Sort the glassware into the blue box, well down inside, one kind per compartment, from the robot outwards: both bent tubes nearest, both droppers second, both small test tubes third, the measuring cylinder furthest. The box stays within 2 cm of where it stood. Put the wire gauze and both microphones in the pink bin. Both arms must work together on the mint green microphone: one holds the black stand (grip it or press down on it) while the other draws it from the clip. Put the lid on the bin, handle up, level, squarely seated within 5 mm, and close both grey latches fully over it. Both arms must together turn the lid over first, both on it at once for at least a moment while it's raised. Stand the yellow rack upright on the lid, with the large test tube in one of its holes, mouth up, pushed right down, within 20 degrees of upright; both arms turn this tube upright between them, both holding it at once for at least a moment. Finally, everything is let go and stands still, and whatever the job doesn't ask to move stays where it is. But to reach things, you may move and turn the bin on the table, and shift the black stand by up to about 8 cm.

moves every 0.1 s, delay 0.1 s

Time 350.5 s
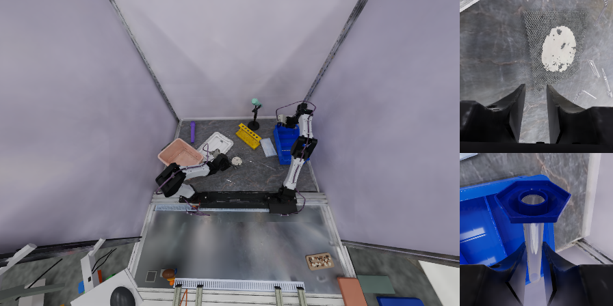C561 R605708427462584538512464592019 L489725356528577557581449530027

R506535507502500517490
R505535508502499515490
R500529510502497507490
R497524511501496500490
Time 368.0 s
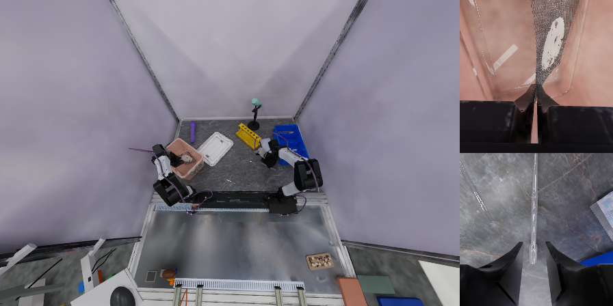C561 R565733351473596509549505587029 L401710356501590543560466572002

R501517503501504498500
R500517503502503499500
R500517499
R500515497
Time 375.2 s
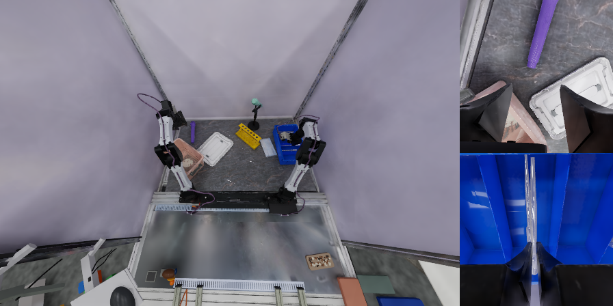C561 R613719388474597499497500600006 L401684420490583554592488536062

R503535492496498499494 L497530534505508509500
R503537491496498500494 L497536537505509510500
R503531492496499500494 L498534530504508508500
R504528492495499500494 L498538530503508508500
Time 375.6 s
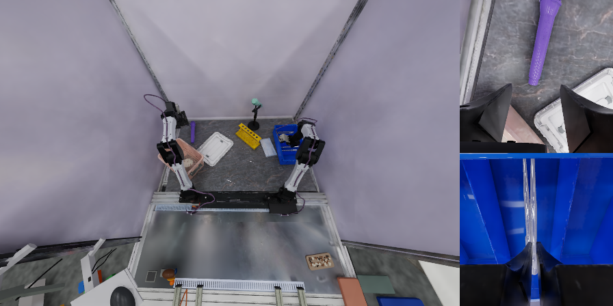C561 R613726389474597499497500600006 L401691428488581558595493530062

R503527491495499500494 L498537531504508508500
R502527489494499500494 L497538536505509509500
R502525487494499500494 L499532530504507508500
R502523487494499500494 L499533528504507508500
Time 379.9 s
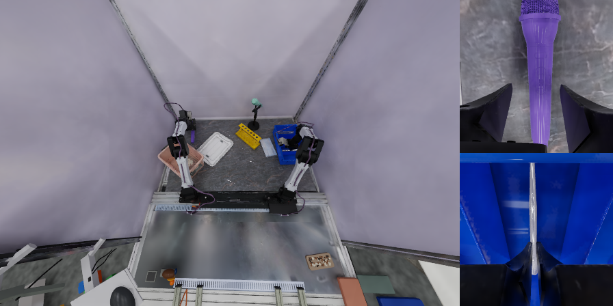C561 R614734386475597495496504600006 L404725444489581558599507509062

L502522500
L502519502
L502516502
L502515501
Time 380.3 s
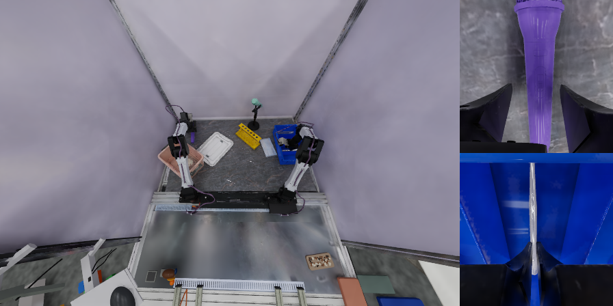C561 R614734386475597495496504600006 L404729444489582557599507509062

L502513500
L502512500
L502511499
L502510499499498499460
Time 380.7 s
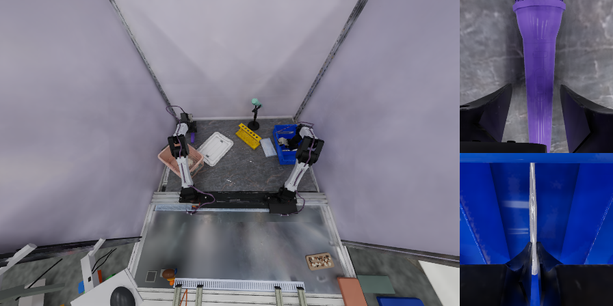C561 R614734386475597495496504600006 L404731444489581557599507509062

L502510499499498499460
L502510499498499498460
L502509499498499498468
L502508499498499499468
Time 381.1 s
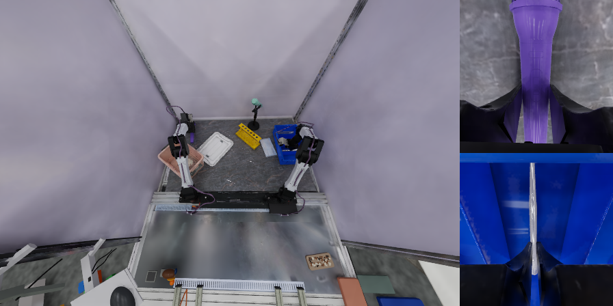C561 R614734386475597495496504600006 L404731444489581557599506510033

L501508498498499499468
L501505498
L502502498
L501499498
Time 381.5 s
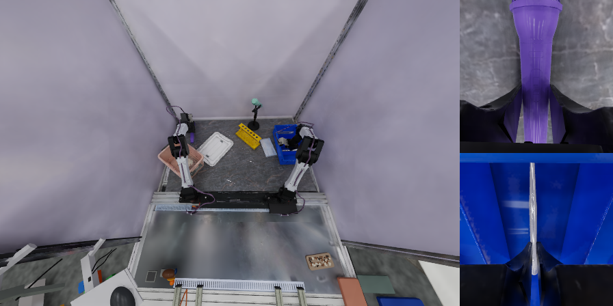C561 R614734386475597495496504600006 L404731444489581557599506511033

L501496498
L501496497
L501496496
L501496495
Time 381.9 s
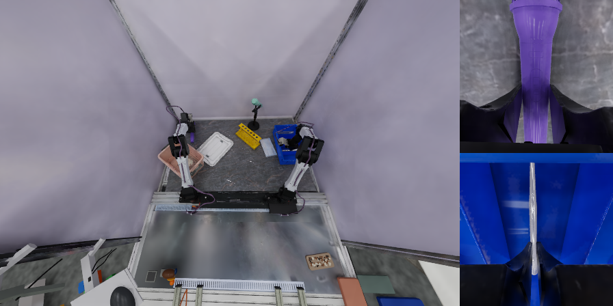C561 R614734386475597495496504600006 L404731445489581558599505512034

L501496496
L501496495
L501496496
L501497496
L501497496
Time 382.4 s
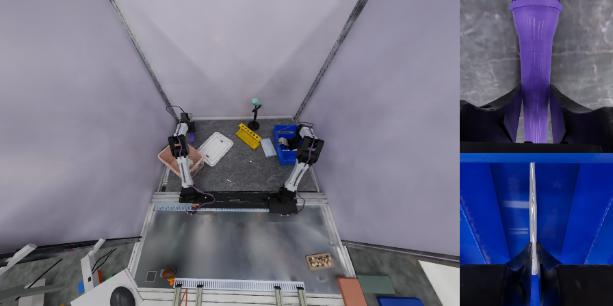C561 R614734386475597495496504600006 L404731445489582557599505511034

L501498498
L500498499
L500498499
L500498499
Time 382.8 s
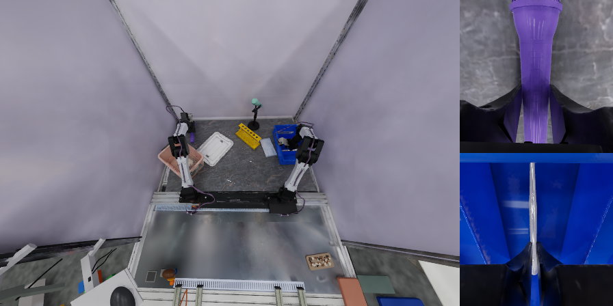C561 R614734386475597495496504600006 L404731444489582556599505511034

L500498499
L500498499
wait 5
R500500500500500500514 L501486499
R500500500500500500508 L501473499
R500488500500500500506 L505453490500497500490
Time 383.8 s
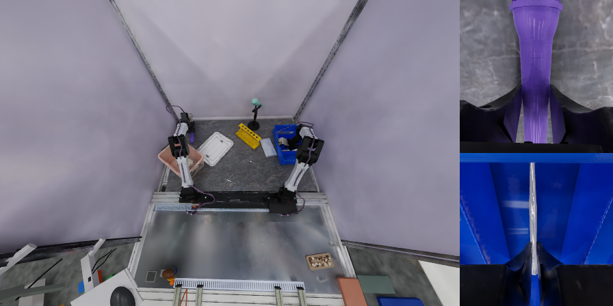C561 R614734386475597495496504600011 L404731444489583555599506511034

R499475500 L509435485502494500490
R499453500 L514419479506489501490
R500455503 L511425488509489501490
R500442504 L512423484511486501490
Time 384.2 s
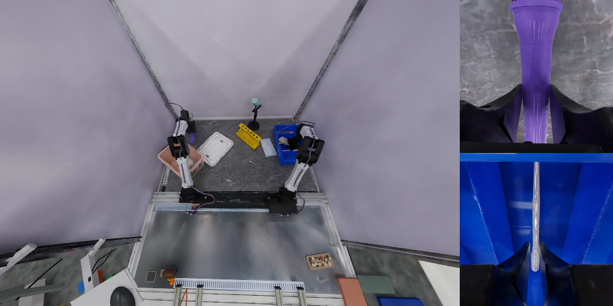C561 R614729386475597494496505600013 L408721436489587548599506513034

R488443493500501501518 L511430480509484501490
R477440487498502502518 L513435469506481500490
R465453479498504502514 L512437470505481500490
R456466478499505503500 L512439474506483500490
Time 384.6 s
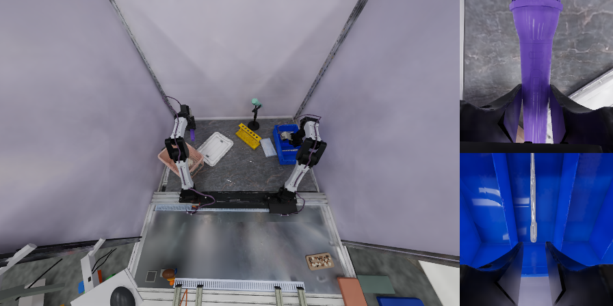C561 R613713385475597497498503600031 L414703428483585549597506523034

R451481478499505503500 L509443477507483501490
R462495482497505503500 L503455486507486501490
R465500484497506503500 L500457483509486501490
R464500486499507503500 L498455479510485501490
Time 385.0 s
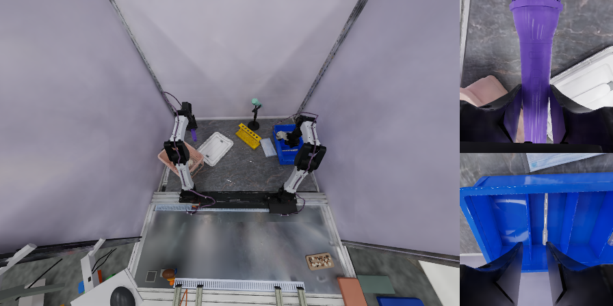C561 R601705378474597497500503600031 L418693419478587544594508532034

R458499483500507503500 L499453471511484501490
R466495491502506502500 L498461478510486501490
R466494494503506502500 L496474475509487501490
R466497493502507502500 L492486472507487501490
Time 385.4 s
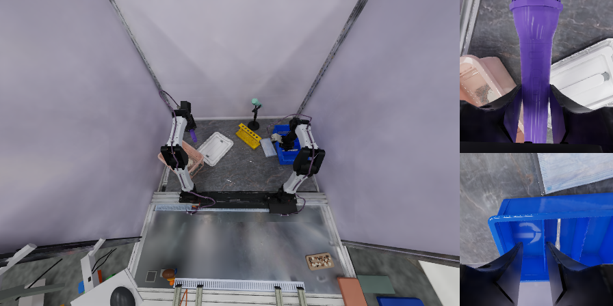C561 R590704372473596497504505600031 L419682410473585545591507541034

R459501488501507503500 L490494464506486501490
R465499492501506503500 L491488477509488501490
R465498493502507503500 L491484479511487502490
R464499492502508503500 L490484479512487502490
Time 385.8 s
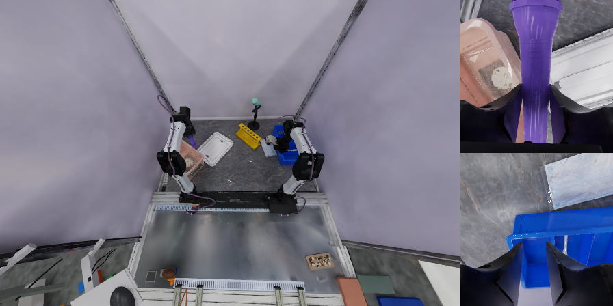C561 R580703367472596498507504600031 L418683396470587539587509548034

R458501488501508503500 L490491471510486502490
R465500492501506503500 L491490480510488502490
R465499493502507503500 L485492483511487502490
R464501492501508503500 L480497482510487502490
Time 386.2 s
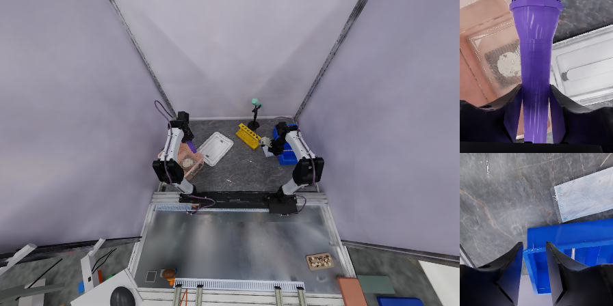C561 R570703361471596499511504599031 L417682385466586538583509555034

R456503487501508503500 L475505475508485502490
R464501492502507502500 L477500485509487502490
R466501493502508502500 L472499489511487503490
R465501493502509502500 L470503490511487503490
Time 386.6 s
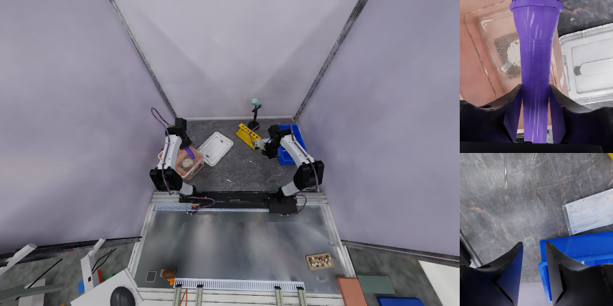C561 R559703356470595500514505599031 L413685374463587534578509562034

R459503490501509502500 L465510484510486503490
R466502493502508502500 L470505491510488503490
R467501494502509501500 L472503495511489504490
R466501493503510501500 L473505497511491504490
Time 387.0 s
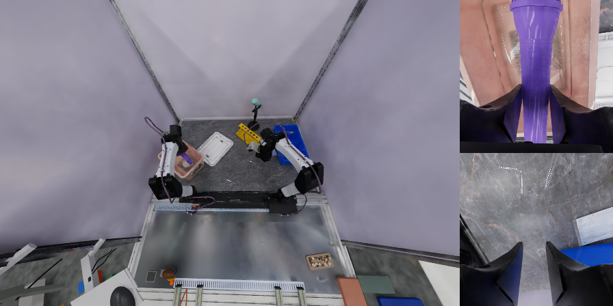C561 R549703350468595500518506598031 L405689364460587530571509570034

R458502490503509501500 L469511492509490504490
R467502494503508501500 L473506496509492504490
R467504496503509501500 L479508504509494504490
R466506496503510501500 L484512510510497504490
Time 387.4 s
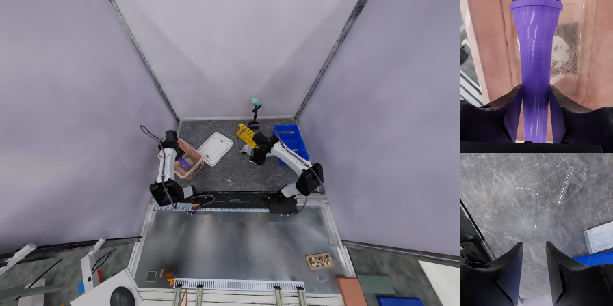C561 R538703345467594501522506597031 L399694357456586526565510575034

R458508491503510501500 L485520510509497503490
R465507494503508501500 L486514511509497503490
R465511496503509501500 L487513516510497503490
R464516497503510501500 L489514519511498504490
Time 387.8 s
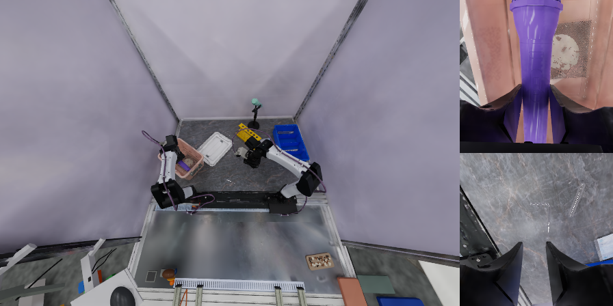C561 R529703339466594503526506596031 L398701355456586525564511576034

R458521494503510501500 L490521518511498504490
R463519496502508501500 L490515517510498503490
R464520498503509501500 L490514519511498503490
R462522499503510502500 L490515519510498503490
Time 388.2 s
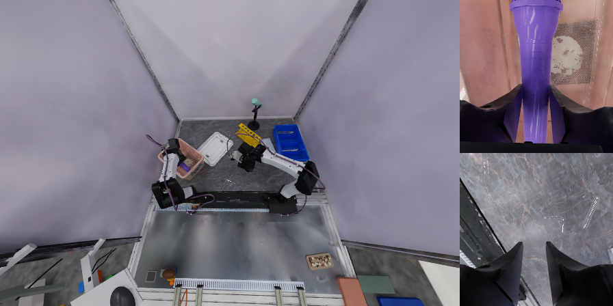C561 R520707334466594504531507595031 L397708355456586525564510576034

R456526494504509502500 L490523518510498503490
R463523496503507502500 L490517517509498503490
R463523497504508502500 L490517518509498503490
R461522498504509503500 L490517519508498503490
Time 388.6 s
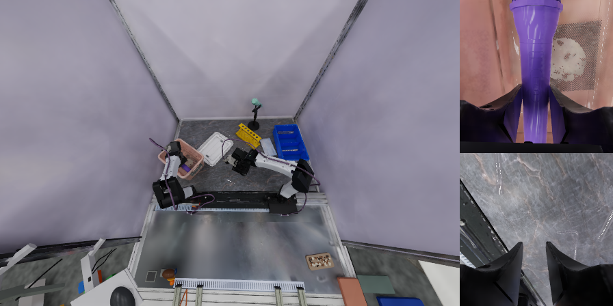C561 R511713330466594506535507594031 L397715355456586527564509576034

R455526494504509503500 L490522518508498503490
R463522496503507502500 L490516517508498503490
R463520498504508503500 L490514517509498503490
R464516500505508503500 L490511517509498503490
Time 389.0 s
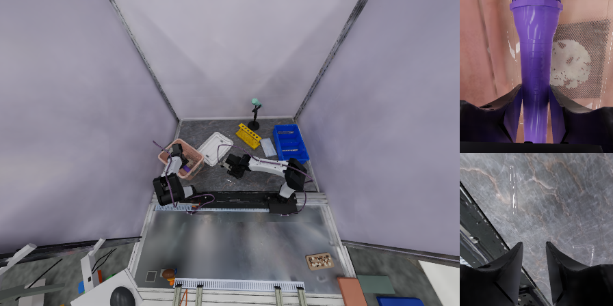C561 R503719325467594507539507592031 L397722355456586527564509576034

R462516499505508504500 L491513516508498503490
R465513500505506504500 L491512515507498503490
R467509504505506505500 L491510515507497503490
R469506507506505505500 L491508514508497503490
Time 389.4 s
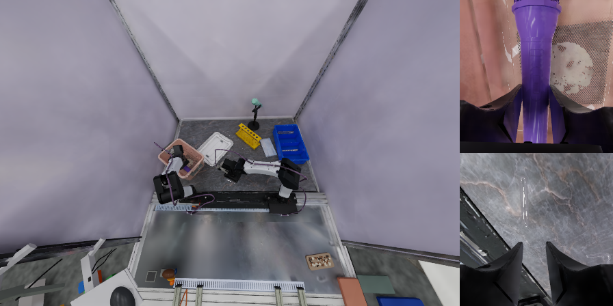C561 R499724322468595508543507590031 L397726356456585527564509576034

R469507507505505505500 L491506514508497503490
R470507506505504505500 L492507512507497502490
R471505506505503505500 L493506510505497502490
R474502508506503505500 L493506509505497501490
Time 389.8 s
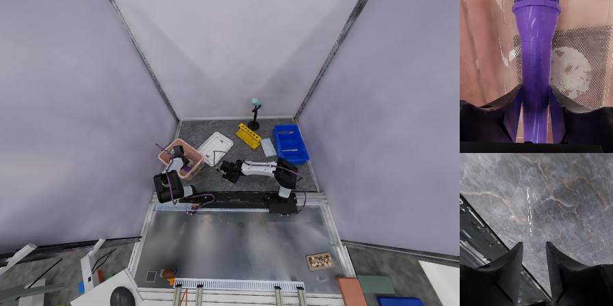C561 R496727321468594509545507589031 L397727357455584530564508576034

R476503509506502505500 L494505507504498501490
R478505509505502505500 L494504506504498501490
R479507509505502504500 L494504506504498501490
R481507508505502503500 L494504506504498501490
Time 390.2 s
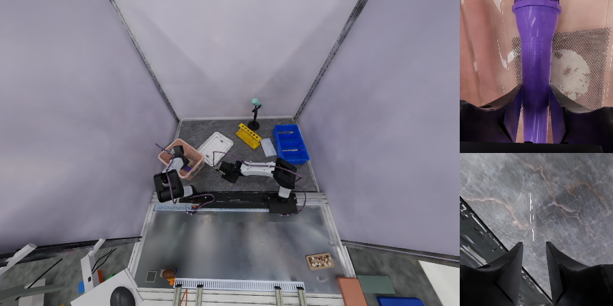C561 R494728321467594510546506589031 L396727358454584530564507577034

R483507507505502503500 L495503505503498501490
R484505507505501503500 L496502504502498501490
R485504507504501503500 L498500503
R486504506504501502500 L498500502
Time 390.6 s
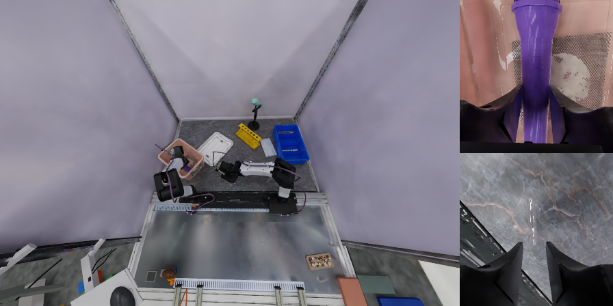C561 R493729322466593511546506589031 L395728359454583531563506577034

R487505506504501502500 L498499502
R488504505504501502500 L499499501
R489500505503501502500
R492497504502501502500
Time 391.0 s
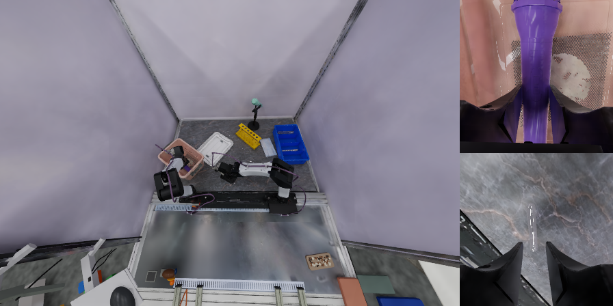C561 R491731322466593513546505589031 L395728359453583532563506577034

R494495503
R496496502
R499498500
hold
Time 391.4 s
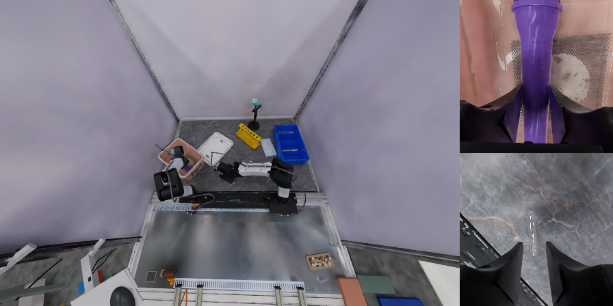C561 R489730323464592515547504588031 L395728359453583532563505578034

R502501499
R502501499
R502501499
R502501499
R502501499
R502501499
R502501499
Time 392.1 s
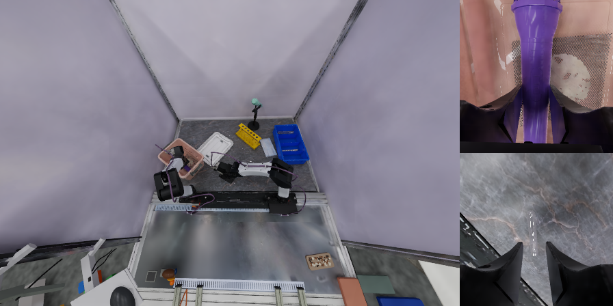C561 R489730323464592515547504588031 L395728359453583531562506578034

R502501499
R502501499
R503509498
R503518497500502500500
R503523498
R503526498
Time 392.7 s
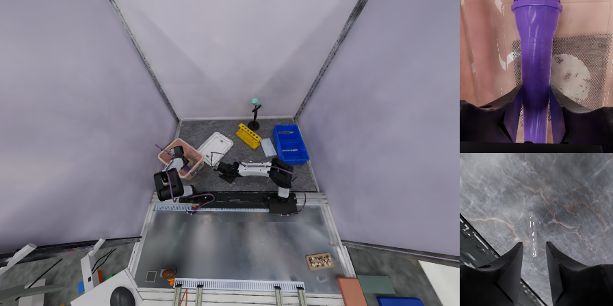C561 R489731323464592515547504588031 L395728359453582531562506578034

R503523499
R501520500
R501515500
R501513500
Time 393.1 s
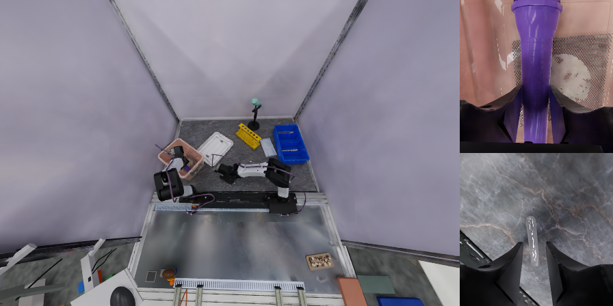C561 R489736323465593515548504588031 L395728359453582531562506578034

R502510499500500500468
R503510499500500500468
R503510498500500500480
R504510497499500500490
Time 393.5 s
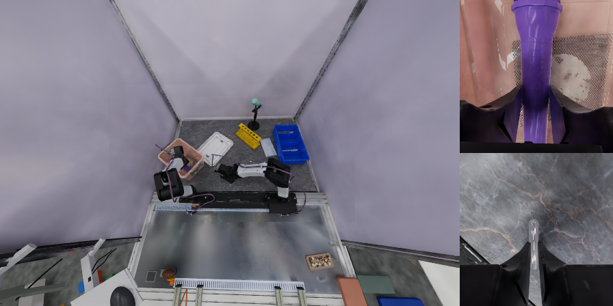C561 R489737324465592516548503587010 L395728359453582531562506578034

R503510496499500500490
R503510496499500500490
R503506496
R504503496
R504501496
R504498496
R504495496
R504494496
R504494496
R504494496
R504494496
R504494496
R504494497
R502494497
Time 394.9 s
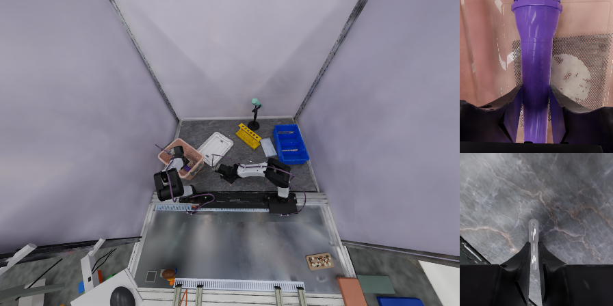C561 R490737323465593516549503587010 L395728359453582531562506578033

R500495499
R500497499
R500500500
hold
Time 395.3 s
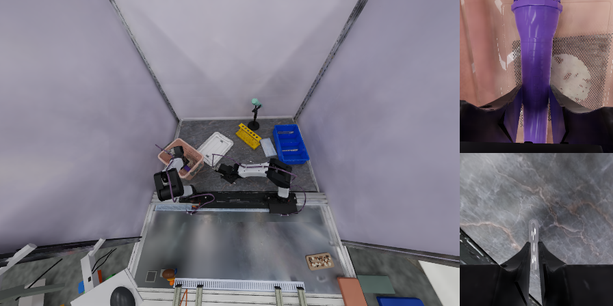C561 R490735323465592516549503587010 L395728359453582531562506578033

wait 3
R500488501 L500499501501500500518
R500476501 L500499501501500500518
R509466508501498500490 L500492501501500500517
R515459515501497501490 L500485501
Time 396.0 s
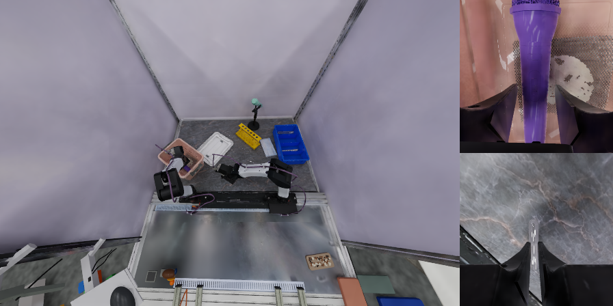C561 R492734322467593515549503587010 L395728359453582531562506578049

R519457522502496502490 L501479500
R526463528502495501490 L501469500
R529470530503493500490 L501462500
R532475529502491499490 L502459498
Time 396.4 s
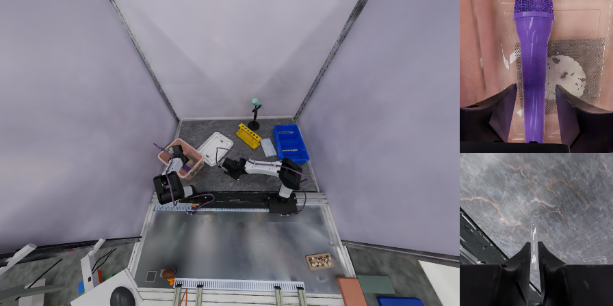C561 R498723327464592515548504588010 L395722360452581534562504578050

R525483521502492498490 L502469496497501498500
R528485520501491497490 L503472492495501498500
R530486520501491497490 L504472491494501497500
R535484523501490498490 L504465492495501498500
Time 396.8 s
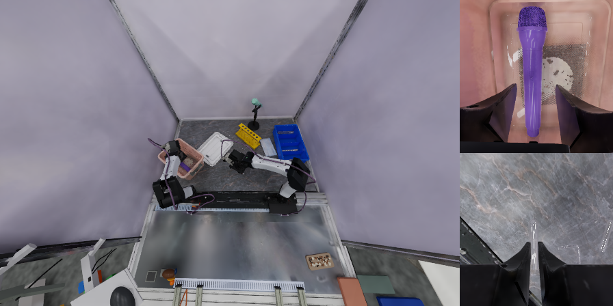C561 R507717334464592516545502589010 L394711361451580534562504578050

R528486520502492499490 L503469494497501498500
R529486520502491499490 L504473493497500498500
R530489519501490498490 L504477491496500498500
R535489522500489497490 L504474492496501498500
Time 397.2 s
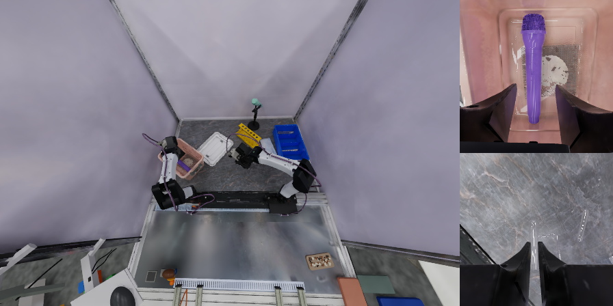C561 R516712341463592516541501591010 L394701361452580534562504578050

R529490520500491498490 L503478495497501498500
R528490520501490499490 L503481495497501498500
R527488522502489500490 L503484494497501498500
R531487527502489500490 L503483495497501498500
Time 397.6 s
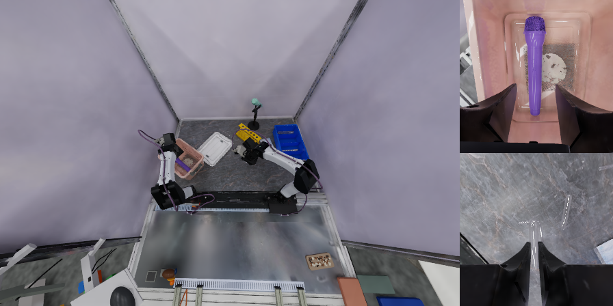C561 R526711347465593513538501593010 L394694360452581534562504578050

R525487524503491501490 L503486496497501498500
R524488525503490501490 L503489497497500498500
R525490526503489501490 L503493497497500498500
R529490530503489501490 L503494497497501498500
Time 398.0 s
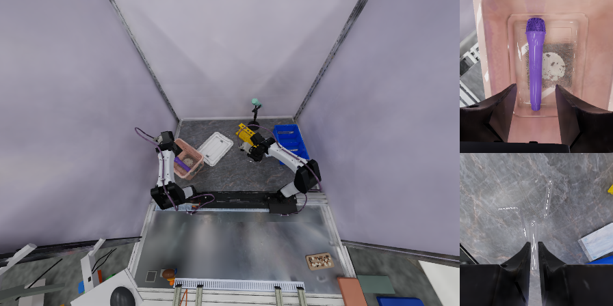C561 R536710353465593512534500594010 L394689360452581534562504578050

R524491527503491501490 L502495498497501498500
R524494526502490501490 L502497499497500498500
R525498525500489501490 L502499500498500498500
R530499529500489501490 L502501500498501498500
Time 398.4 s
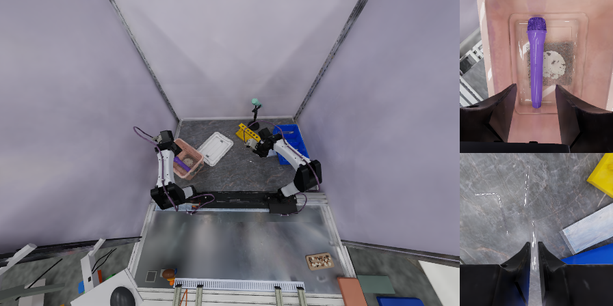C561 R546707360464592514530497595010 L395687359452581533562505578050

R525499526500491500490 L501501500498501498500
R524499525501489500490 L502501500498501498500
R525498526501488501490 L502501500
R531498530501489501490
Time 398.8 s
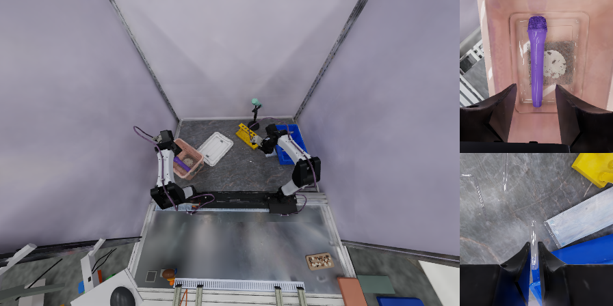C561 R555707367464593512525497597010 L395687359452581532562505578050

R527499525500491501490
R525500524500490501490
R525499524500489501490
R530499529501489501490
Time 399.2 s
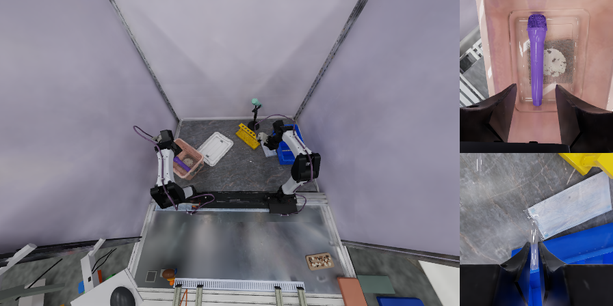C561 R565707374464593512521495598010 L395688359453582532562505578050

R527500524501492501490
R528501523501491501490
R527501523500490501490
R531500528501490502490
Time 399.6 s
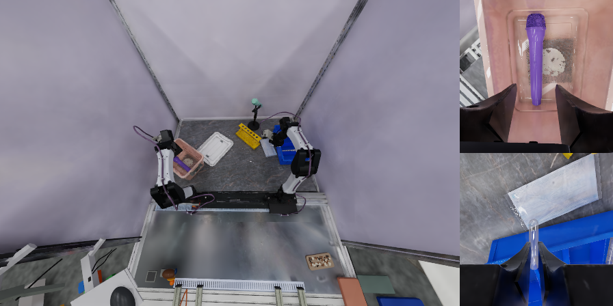C561 R575707382465593513516493598010 L395688359454582532563505578050

R526502523501492502490
R528502520501492501490
R527501521501491501490
R531500528502490501490
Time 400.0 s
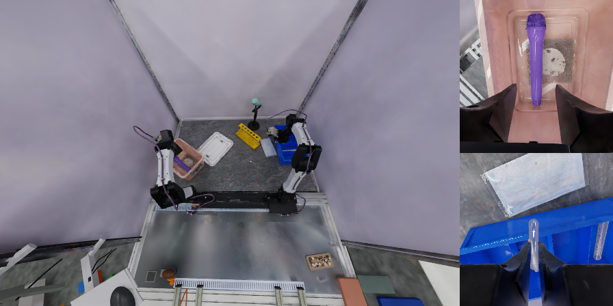C561 R585707389465593513512490599010 L395688359454582532563505578050

R525503522501491502490
R529505520500492502490
R528504519500491502490
R532502526502491502490
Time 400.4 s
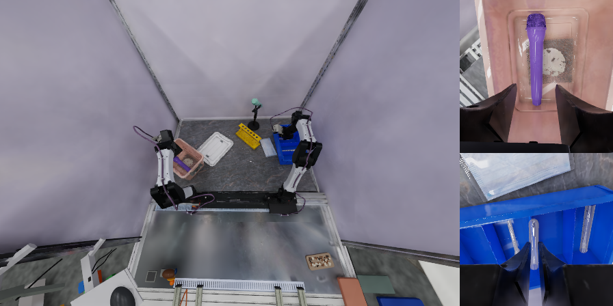C561 R595706397466593515507487599010 L395688359454582532563505578050

R523504519501492502490
R525511515499492502490
R526515516499492502490
R523514516499492502490
